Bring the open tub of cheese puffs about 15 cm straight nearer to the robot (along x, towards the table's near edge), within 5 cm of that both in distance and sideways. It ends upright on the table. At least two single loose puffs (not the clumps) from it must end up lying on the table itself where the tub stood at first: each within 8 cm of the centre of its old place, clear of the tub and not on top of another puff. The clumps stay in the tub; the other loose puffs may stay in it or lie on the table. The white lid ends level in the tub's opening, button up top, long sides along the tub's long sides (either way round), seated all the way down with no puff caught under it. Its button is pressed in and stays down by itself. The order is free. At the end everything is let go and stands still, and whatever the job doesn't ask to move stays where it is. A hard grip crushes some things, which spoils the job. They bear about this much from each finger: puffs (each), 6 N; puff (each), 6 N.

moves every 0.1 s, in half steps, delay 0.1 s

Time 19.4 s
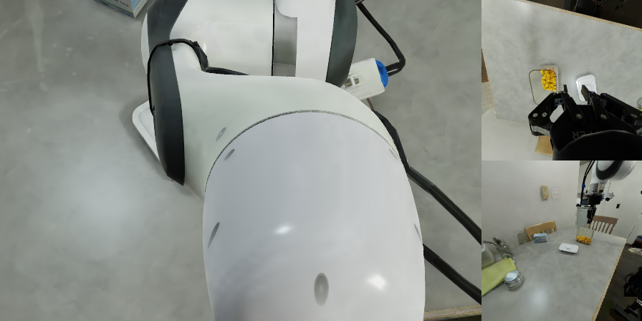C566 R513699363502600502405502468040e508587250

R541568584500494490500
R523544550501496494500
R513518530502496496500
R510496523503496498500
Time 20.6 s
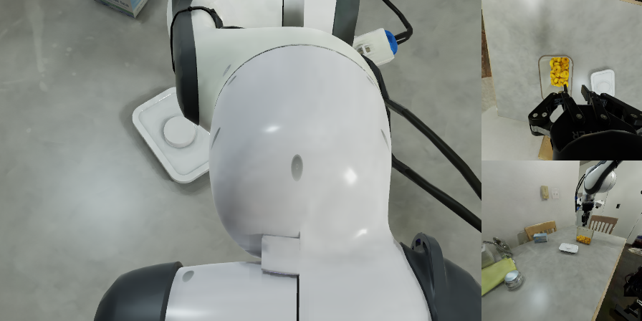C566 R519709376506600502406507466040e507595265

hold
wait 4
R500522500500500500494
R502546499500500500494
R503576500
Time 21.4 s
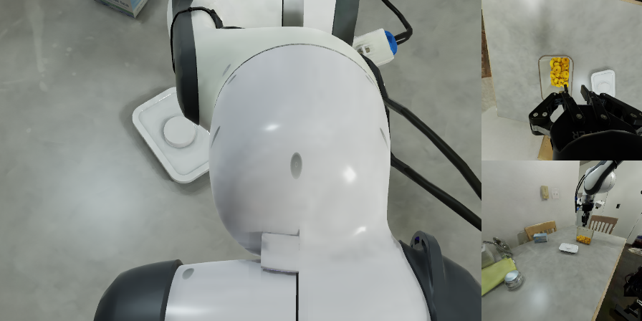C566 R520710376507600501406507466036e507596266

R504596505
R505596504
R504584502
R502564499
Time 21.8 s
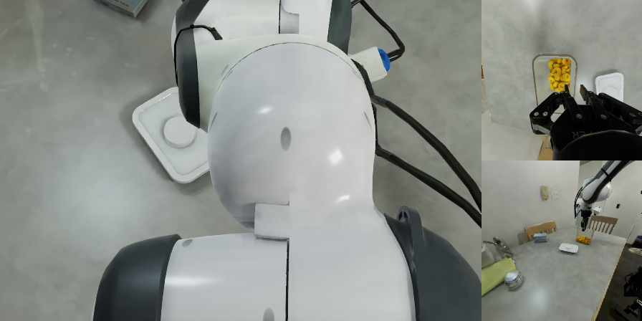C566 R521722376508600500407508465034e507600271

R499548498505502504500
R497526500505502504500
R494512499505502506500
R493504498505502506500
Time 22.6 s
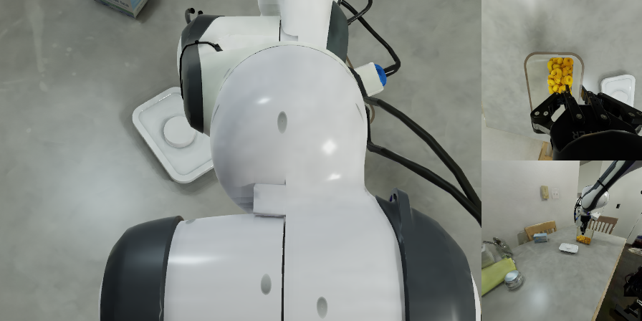C566 R522730377508600501407508465030e507603274

R495500494502502503481
R498498491501500502491
R501496492
R501496492
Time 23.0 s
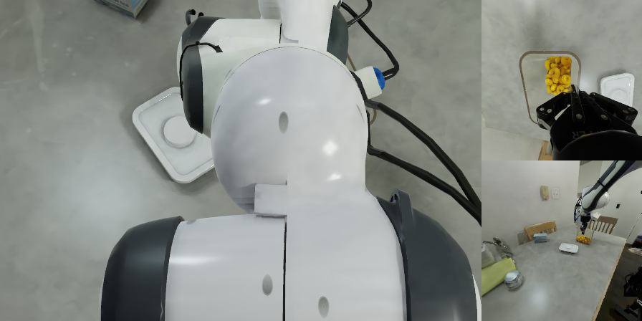C566 R521730377507600502406507466004e507603274

R500496493
R501496494
R500496497
R500496500
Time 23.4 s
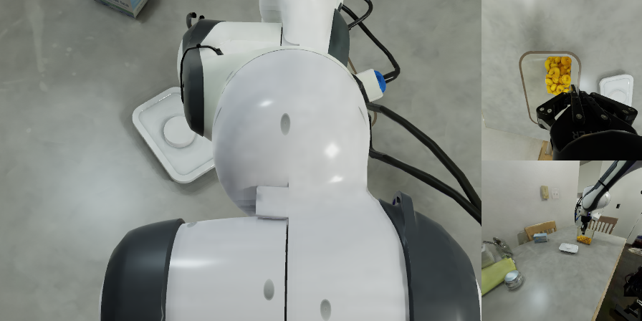C566 R521730376507600502406507466004e507603274

R500496503
R497468502498502504497
R497440502497502510497
R485416506490508530497
R476400511483516548497
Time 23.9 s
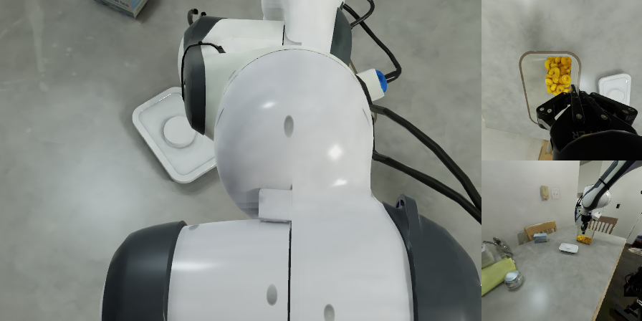C566 R520728376504600502406504467004e508602273

R471410527482524559497
R469430541484532562497
R467456553486538561497
R464480562487540560497
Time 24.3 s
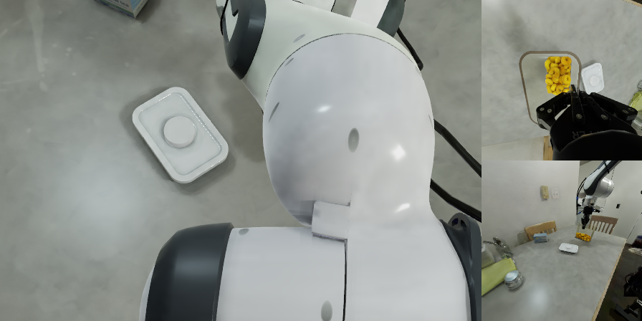C566 R516715376475597497405475481004e514601271

R465496569490544560497
R470504573493546560497
R476508571497548560497
R482508569500550560497
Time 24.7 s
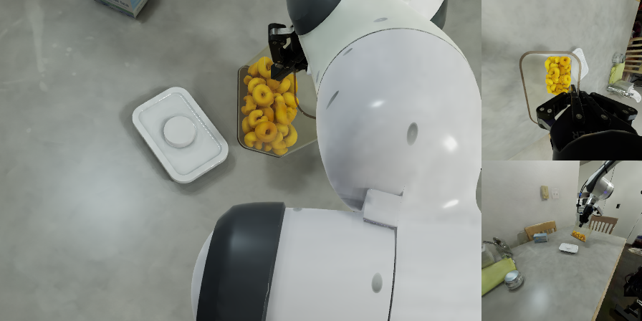C566 R512713383448585505415448502004e521605275

R490510563505550559497
R496512561509550558497
R503524550515548556497
R506534541519548556497
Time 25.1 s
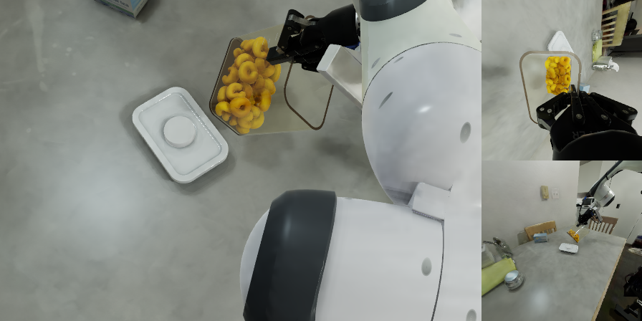C566 R511713391428566523437425519004e528609277

R511544527522544556497
R514548519525540553497
R518548511525530549497
R519544508527524545497
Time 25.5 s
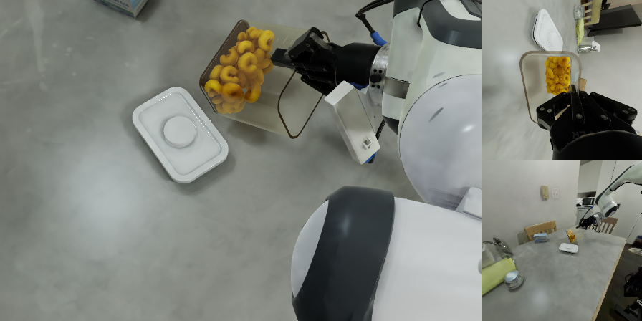C566 R513718394422544544461410521004e535613277

R516532505525516543497
R514524505526510541497
R512510506519506538497
R512496506513504538497
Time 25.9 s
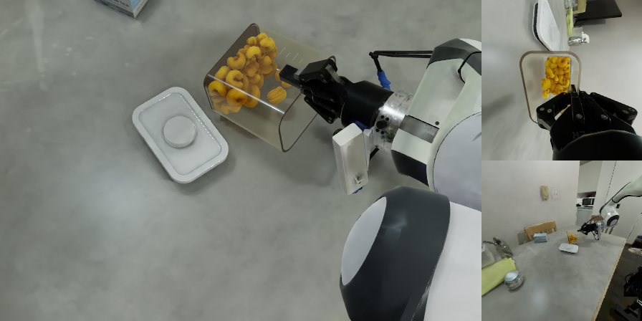C566 R516726392422525557480403514004e544620279

R511484512506502538497
R511478514500500540497
R509476516494498542497
R508478514488498544497
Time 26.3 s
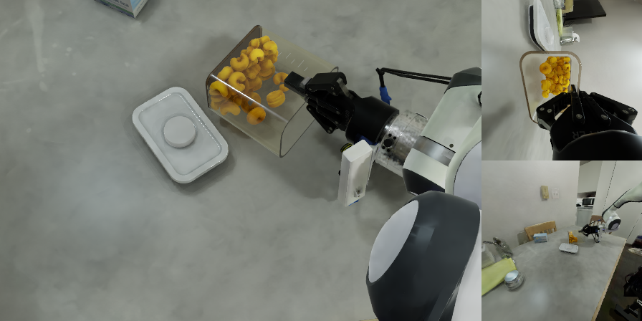C566 R518727390420511560495401512004e549626279

R508484514484498542497
R505488514481496542497
R502490513481496537497
R501490514478496534497
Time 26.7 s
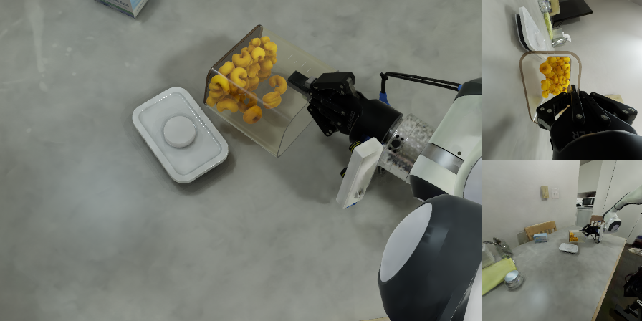C566 R519726389420504559509402519004e552629279

R500490513485496526497
R500490513491496522497
R500490513496496518497
R500490513496496515497
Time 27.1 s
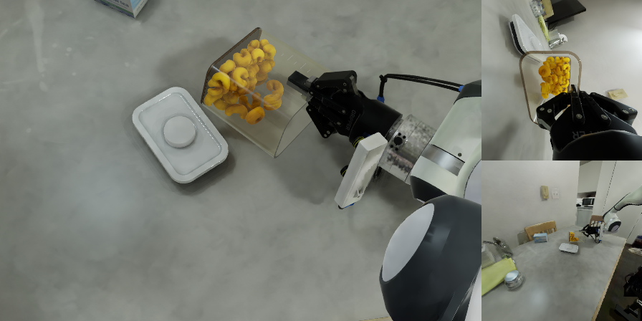C566 R519726389420503559516405526004e552630279

R501490512498496514497
R501490512498496514497
R501494512500496513497
R502500509499496508497
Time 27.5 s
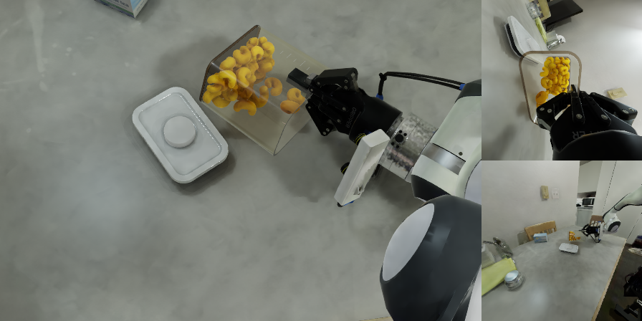C566 R519725390419500559519406527004e552631279

R501502504
hold
R498500497
R498498494
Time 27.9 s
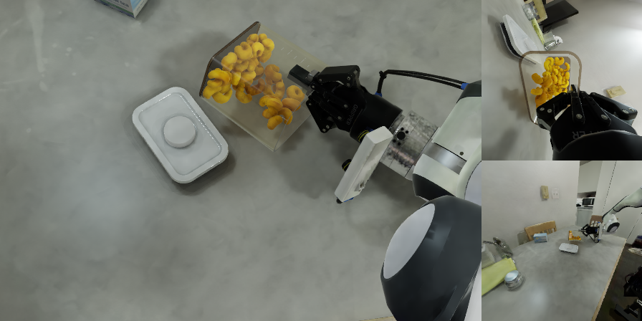C566 R519725391419497558522406527004e553633280

R498498494
R499498496
R499498496
R500498497
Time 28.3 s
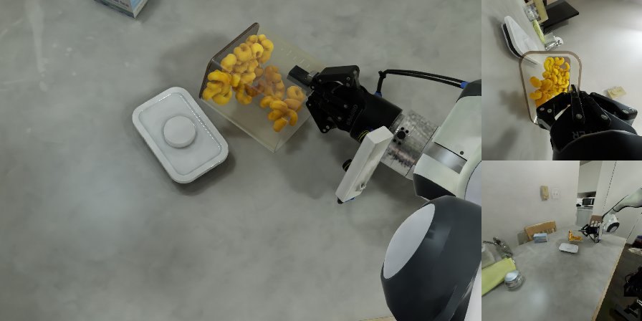C566 R519725391418498557522406527004e553633280

R500498497
hold
R497494500506502491497
R497492502511502484497
R494492505516502475497
R490494507520502467497
R486500508522502463497
R482504506523502460497
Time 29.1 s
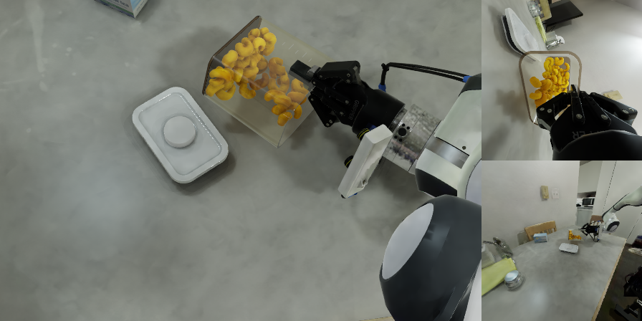C566 R520723393418499558515403520004e552632280

R481506504521502459497
R482508503521502459497
R484510502521502459497
R487512502521500459497
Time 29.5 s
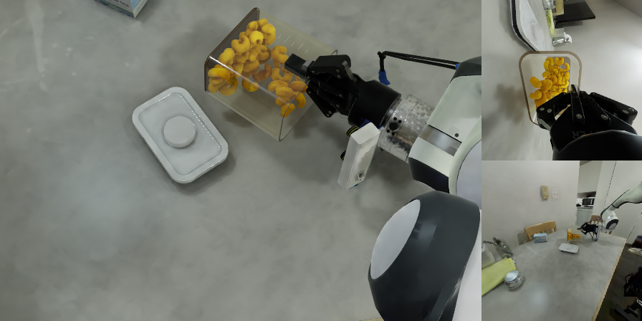C566 R518722395418505558500400509004e550629280

R490512500524500462497
R494512499527500462497
R498514497529500465497
R499514496530500467497
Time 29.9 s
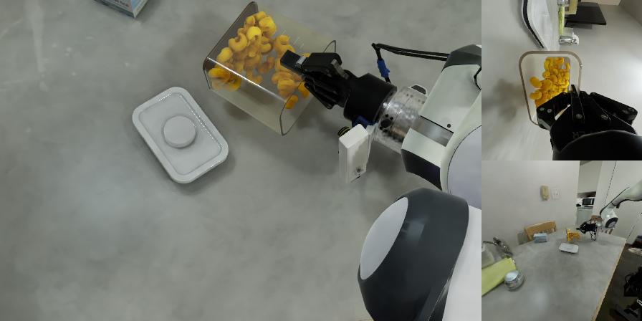C566 R516722396419510558485401497004e548627280

R502516496527502469497
R500516497525502471497
R500514497517502477497
R499512498511504484497
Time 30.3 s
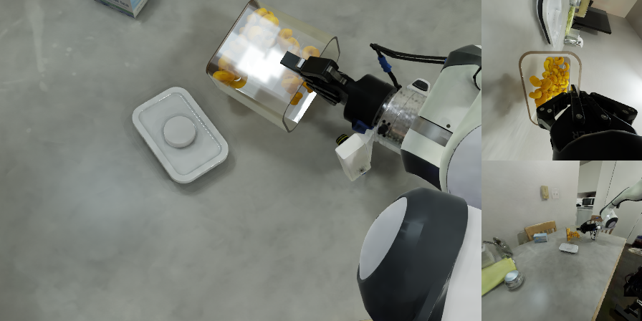C566 R516723396419511558475404484004e548626280

R500510500506504488497
R500510500504504489497
R500510500504504489497
R500510500503504490497
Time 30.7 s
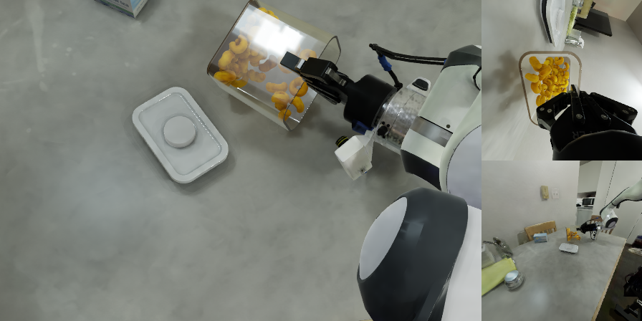C566 R516723396419511558473405481004e548626280

R499508498501504492497
R497504500501504494497
R498500501
R500496500
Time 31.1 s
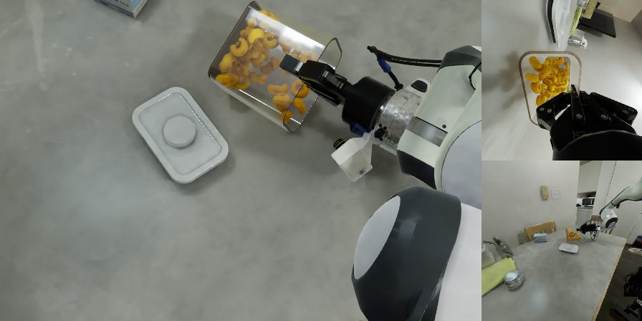C566 R516725395420514559470407481004e547626280

hold
hold
hold
hold
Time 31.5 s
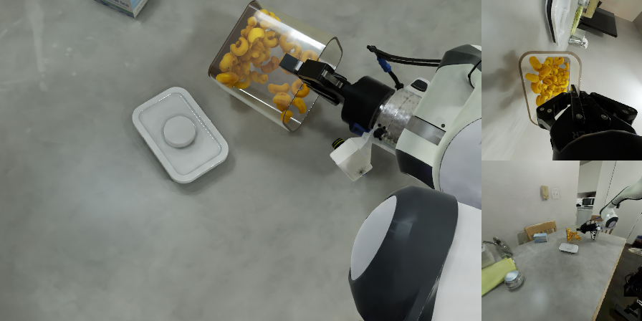C566 R516724395421514559469407481004e546625280

hold
hold
hold
hold
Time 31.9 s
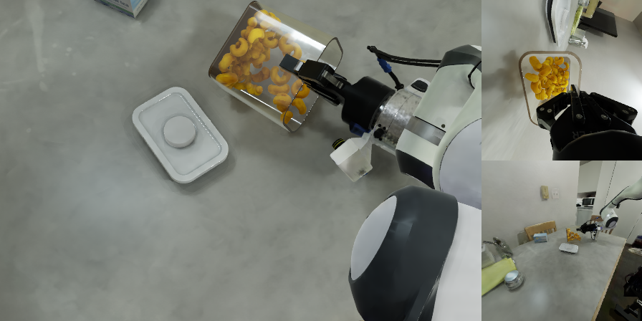C566 R516724395421514559469407481004e546625280

hold
hold
R498500501492502506497
R498498501484502512497
R498498501476504518497
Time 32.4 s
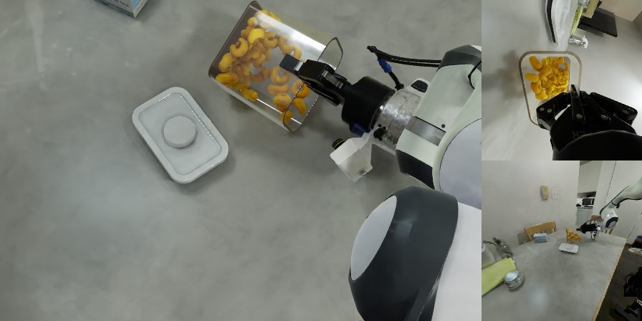C566 R516724395421514560469407482004e546625280

R498498501471504522497
R500496497472504529497
R502494496474504532497
R505494494477502535497
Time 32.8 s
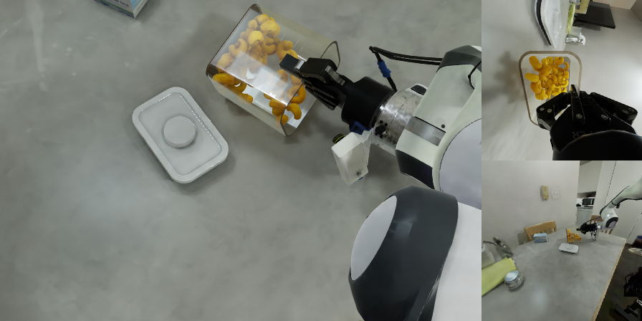C566 R516724395421514560476403492004e546625280

R508492491479502538497
R511494492480500543497
R511496492480500543497
R511498494481500544497
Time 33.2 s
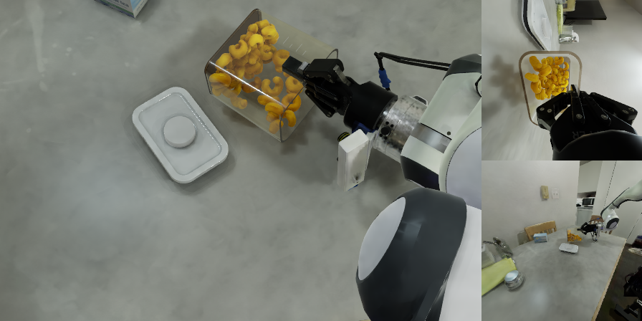C566 R517723394420509560492400504004e548626280

R510498497481500544497
R508500501480498543497
R508500504479498541497
R506502508479496536497
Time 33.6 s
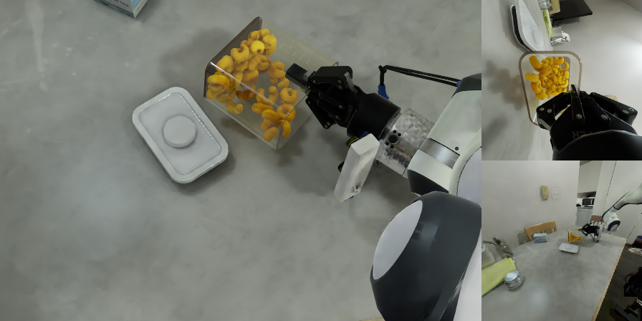C566 R519724391420502560508401514004e551629280

R503502510479496531497
R501500512485496524497
R500498510492496519497
R500496510496496515497
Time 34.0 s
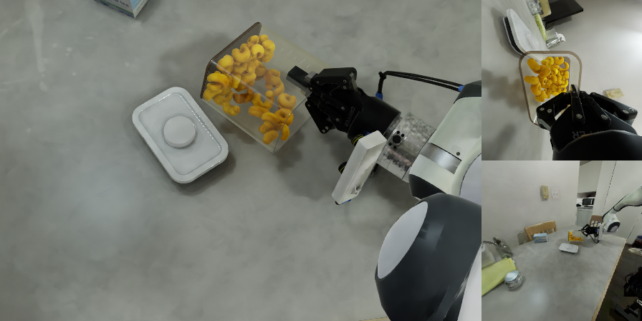C566 R519725391420500560518404523004e552631280

R502496509498496514497
R502496509498496511497
R502496509498496511497
R502498506499498508497
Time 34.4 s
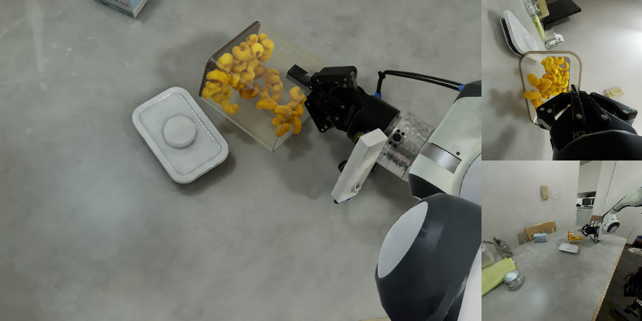C566 R519725392420498560521405524004e552632280

R501500502499498506497
hold
hold
R498500497
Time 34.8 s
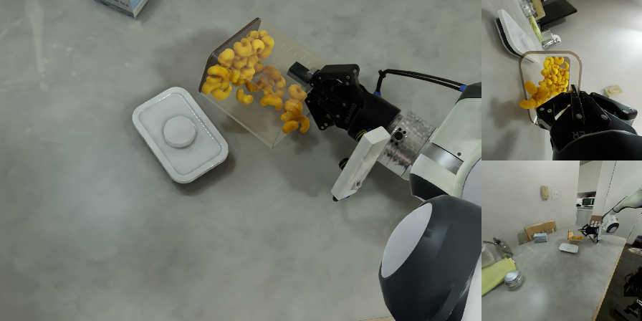C566 R519725393420495560524406525004e553634281

R498498497
R496498498
hold
hold
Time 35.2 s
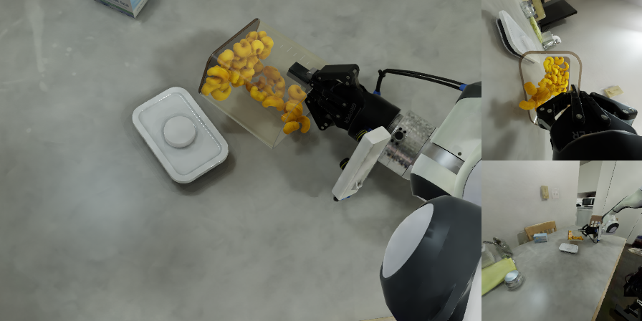C566 R519725393419495559524406525004e553634281

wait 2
R494494502499500488497
R489488508499500478497
R482482513499500466497
R476480515497500457497
R472478513498498451497
R470480507499498448497
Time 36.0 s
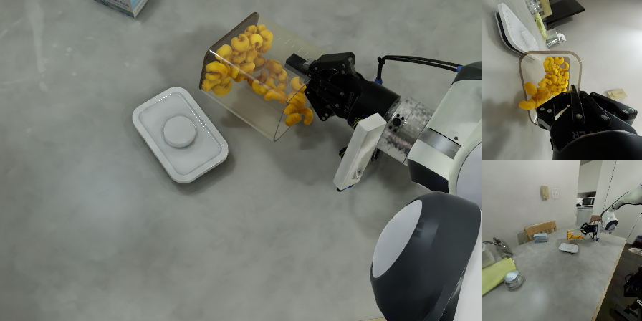C566 R518722396419504558514404525004e550630280

R474486502499498448497
R479492498499498448497
R484496495499496448497
R485496494499494448497
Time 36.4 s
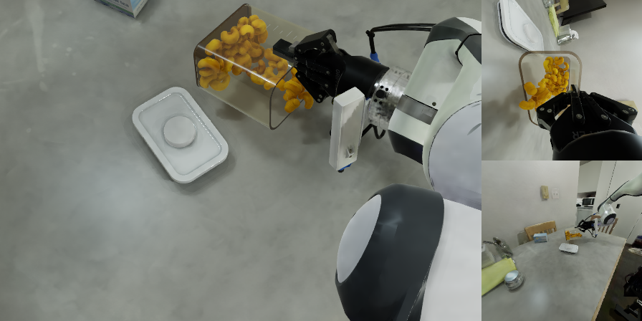C566 R513719399420519557496404526004e543622280

R488498494499494448497
R490496497500494450497
R492498496500492450497
R493498498498492451497
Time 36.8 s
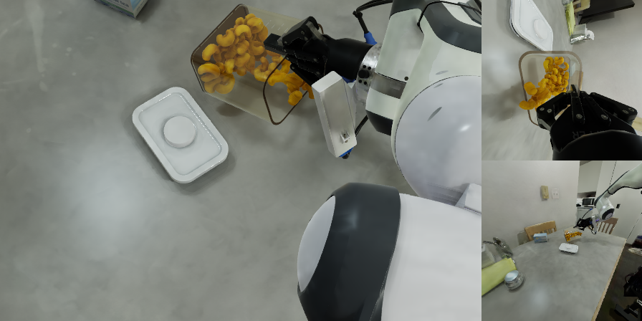C566 R510719401424536554474407526004e536616279

R498494494500492457497
R502488493502492463497
R507490492502496473497
R513494490501500482497
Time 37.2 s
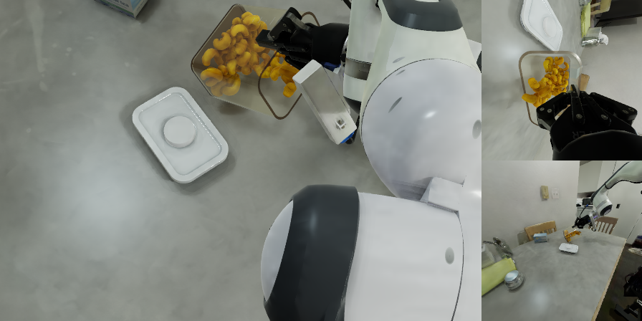C566 R507718402429551549454414522004e530612279

R514500489500502487497
R516502488500502490497
R513502488500502490497
R510500490500502490497
